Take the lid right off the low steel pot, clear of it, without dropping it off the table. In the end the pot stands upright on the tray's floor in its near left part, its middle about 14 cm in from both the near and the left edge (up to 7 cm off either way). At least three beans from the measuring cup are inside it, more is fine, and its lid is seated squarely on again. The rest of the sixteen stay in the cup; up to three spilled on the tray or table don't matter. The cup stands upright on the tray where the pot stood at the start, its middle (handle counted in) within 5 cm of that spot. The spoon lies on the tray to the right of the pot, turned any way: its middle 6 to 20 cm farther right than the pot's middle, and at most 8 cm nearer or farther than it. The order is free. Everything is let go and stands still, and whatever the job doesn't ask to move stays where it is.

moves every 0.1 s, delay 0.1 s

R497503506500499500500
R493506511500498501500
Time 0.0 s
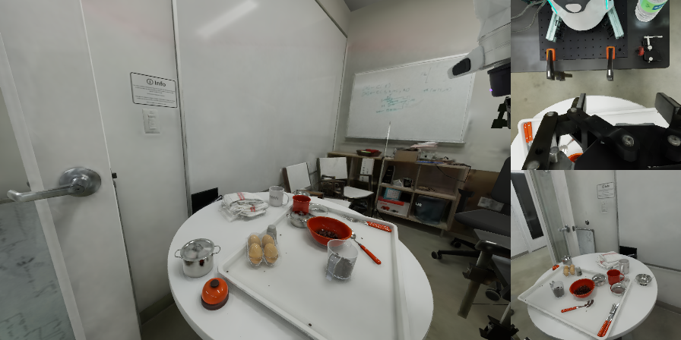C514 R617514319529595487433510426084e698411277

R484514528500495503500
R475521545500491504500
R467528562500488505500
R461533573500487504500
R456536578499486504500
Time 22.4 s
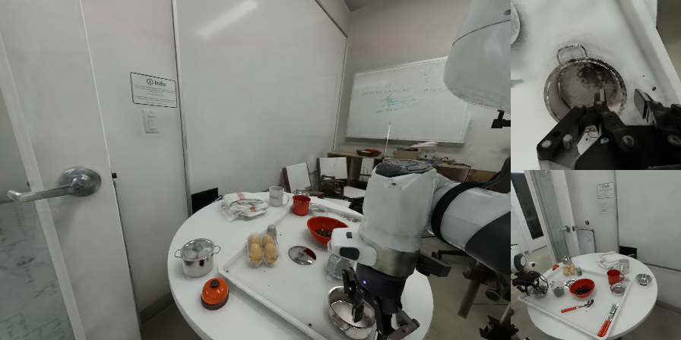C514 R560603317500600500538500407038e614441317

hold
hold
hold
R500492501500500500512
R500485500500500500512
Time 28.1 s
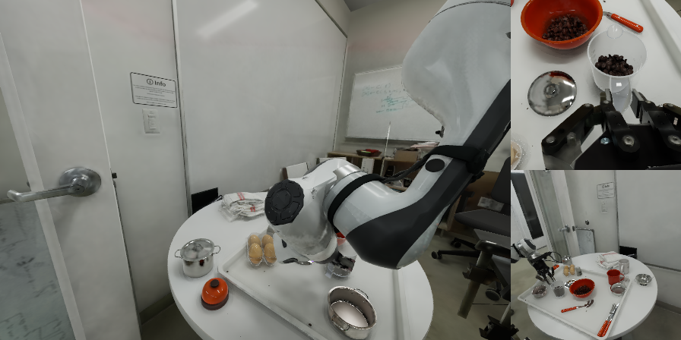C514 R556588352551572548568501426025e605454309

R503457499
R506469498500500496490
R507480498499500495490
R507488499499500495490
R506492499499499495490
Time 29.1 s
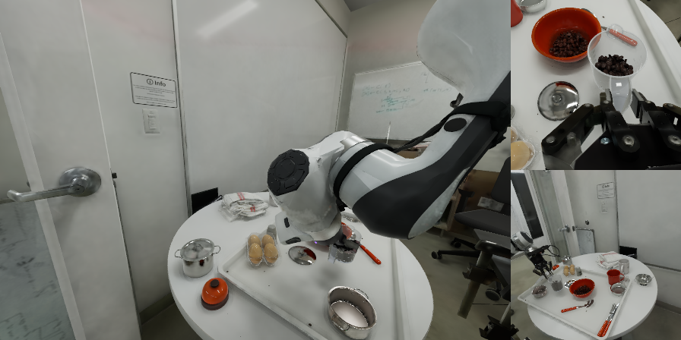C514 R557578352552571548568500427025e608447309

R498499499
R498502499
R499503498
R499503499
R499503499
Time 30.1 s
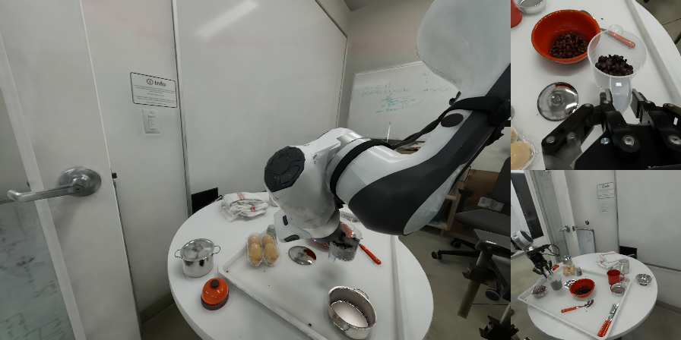C514 R557577352552571547567499426025e608447309

hold
hold
hold
R499496493497498503490
R498494486494497505490
R493487467485493513490
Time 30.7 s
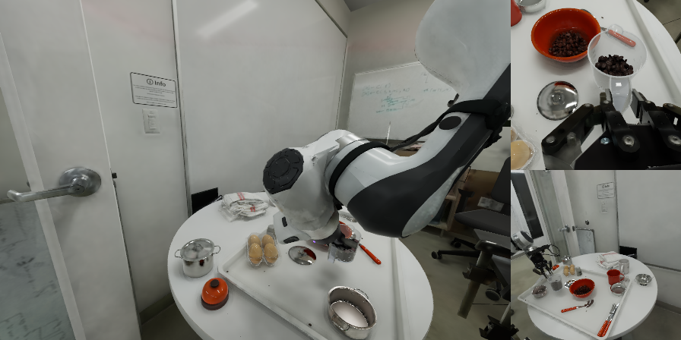C514 R556578350552571547568499427025e609445309

R491479450477490520490
R492469433470486526490
R495460423466484529490
R501459425465484530490
R505462431466485530490
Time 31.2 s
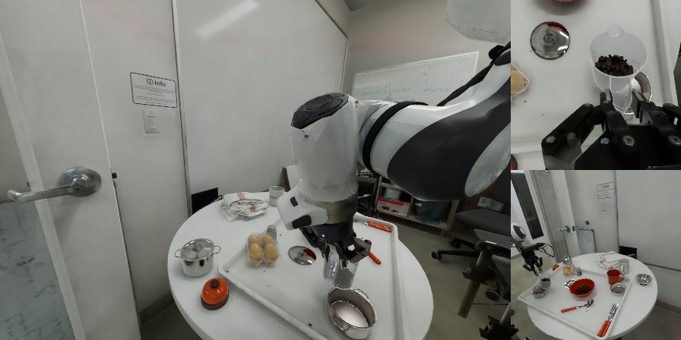C514 R545571326522595520579495439025e620433313

R512473453468489528490
R515483471470492526490
R517494491471496524490
R517501504473498523490
R516505512474500521490
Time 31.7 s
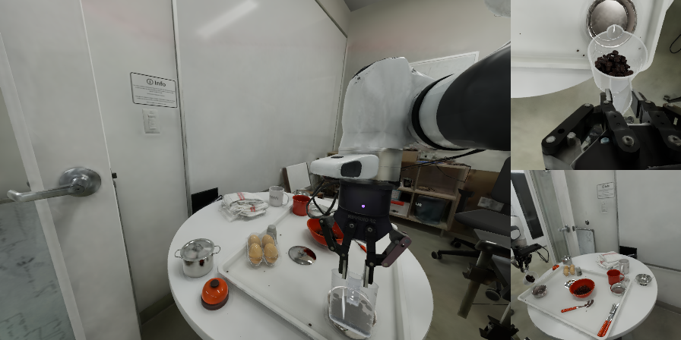C514 R546565312491597476585495448025e636424323

R514508515475500521490
R511509514477501519490
R509510513479501517490
R509509512481501515490
R509508511481501514490
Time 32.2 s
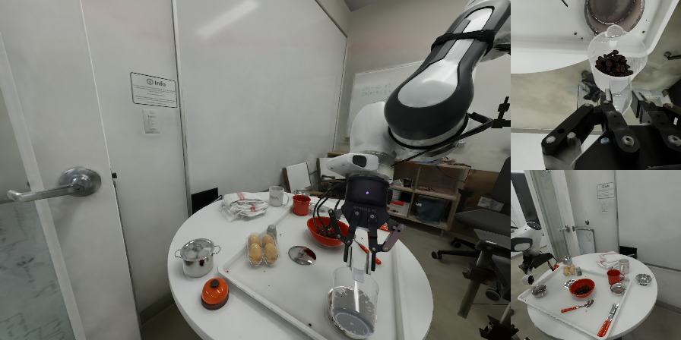C514 R551566320471581448586498449025e649431347

R510506510481501514490
R511504510480500513490
R510503510479500513490
R509502511479500513490
R509502510479500513490
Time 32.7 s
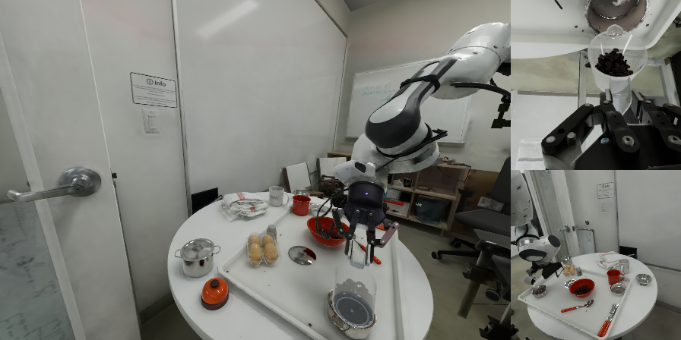C514 R555567327459560432586499448025e664446365

R509503510479500513490
R509505508481499512490
R509507507483499510490
R507508500488498506490
R505509495494498503490
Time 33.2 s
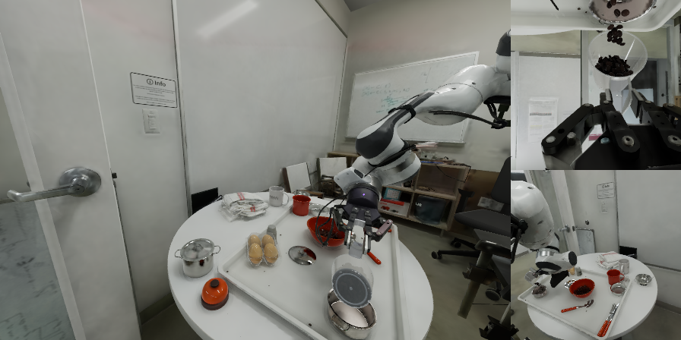C514 R558565333450535421584500446025e675460373

R505509491498497501490
R506508488500496499490
R507508489501496498490
R508508489502496498490
R507508491502497498490
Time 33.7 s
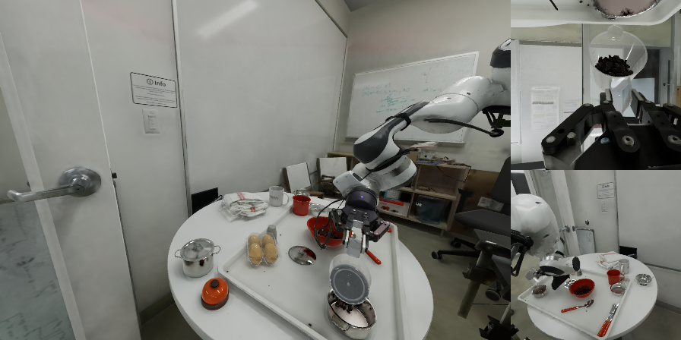C514 R557566333449532420585501447025e677465375

R507507492502497498490
R506505495
R504503498
R503501500
R502500501
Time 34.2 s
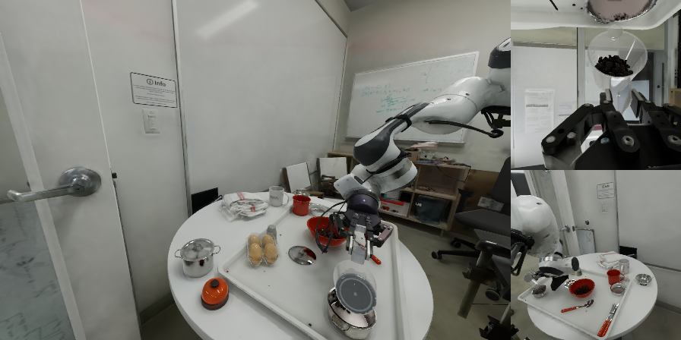C514 R558568331452533419586500449025e676465375

hold
hold
hold
hold
hold
hold
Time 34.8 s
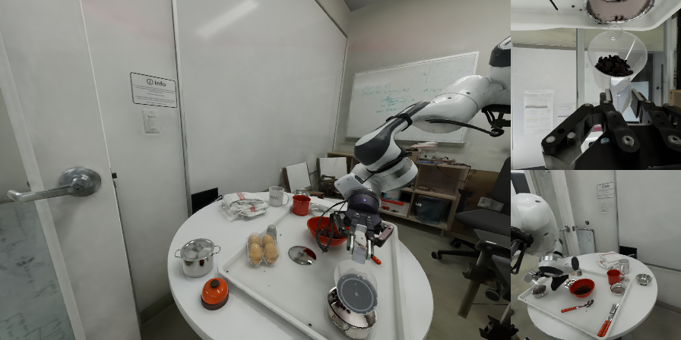C514 R559567331452534419586500450025e676464375

hold
hold
hold
R496500495505501497490
R493500490510501494490
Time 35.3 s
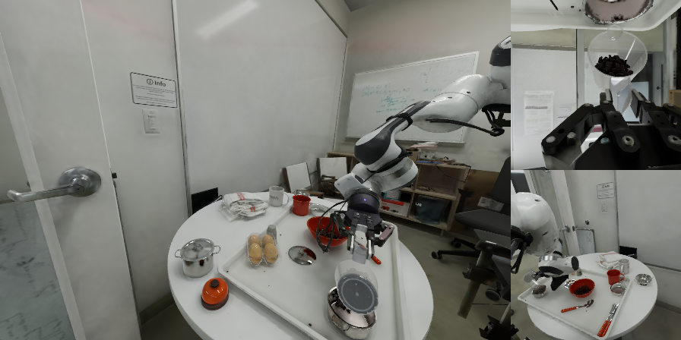C514 R559568331452535419586500449025e674461373

R486498477523501487490
R480495466533500481490
R478492458542498475490
R480491456548497472490
R487489468549497472490
